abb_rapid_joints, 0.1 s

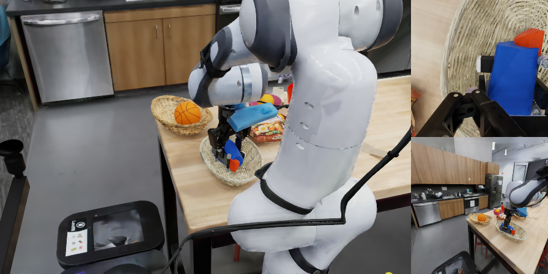R joints 7 -8 0 -147 0 141 -21, 442 56 44, 0 0 -100, -48 88 0, 57. Camera -467 204 721, 82 -7 -56, -8 -100 0
MoveAbsJ [7.3,-7.6,-0.1,-146.6,-0.1,141.4,-21.2], vmax, fine, tool0;
g_MoveTo 57.2;

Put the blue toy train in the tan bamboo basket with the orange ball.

MoveAbsJ [7.3,-9.4,0.0,-146.0,-0.1,139.0,-21.0], vmax, fine, tool0;
g_MoveTo 17.4;
